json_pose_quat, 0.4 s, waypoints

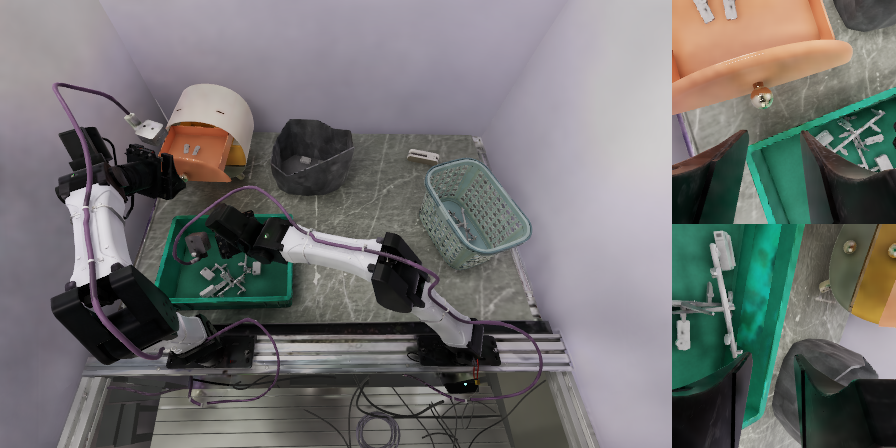R 293 246 139, 54 54 -65, 65 22 73, 37. L 355 396 243, 76 -28 -58, -34 -94 1, 45. Camera -125 37 852, 51 -4 -86, -1 -100 4
{"right": {"position": [0.293, 0.246, 0.139], "rotation": [0.101, 0.471, 0.775, 0.409], "gripper": 0.037}, "left": {"position": [0.355, 0.396, 0.243], "rotation": [0.084, 0.877, -0.150, 0.449], "gripper": 0.045}}

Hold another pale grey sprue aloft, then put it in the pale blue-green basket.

{"right": {"position": [0.309, 0.243, 0.061], "rotation": [0.129, 0.488, 0.789, 0.350], "gripper": 0.038}}
